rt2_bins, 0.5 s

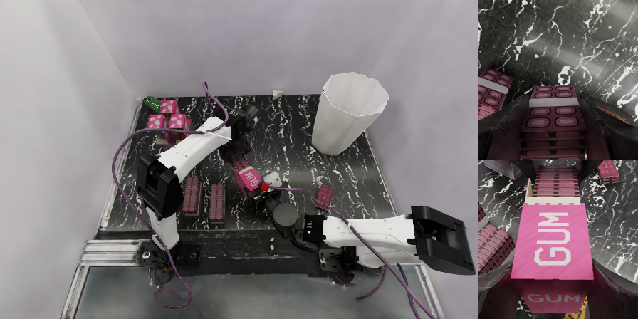R 196 22 188, 85 51 -12, 51 -86 0, 54. L 322 95 160, 34 16 -93, 47 -88 2, 48. Camera -103 45 850, 51 4 -86, 3 -100 -2

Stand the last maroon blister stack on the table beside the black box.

0 127 129 127 129 129 128 219 129 129 127 128 129 128 228
